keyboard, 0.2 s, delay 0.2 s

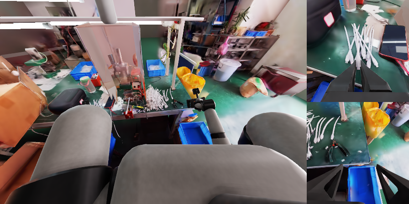R 338 518 504, 12 66 74, 98 -20 3, 89. L -517 598 463, -31 60 74, 92 0 38, 11. Base. Camera 630, 0 72 70, 100 0 0

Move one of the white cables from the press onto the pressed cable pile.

L> r2 w2 x6
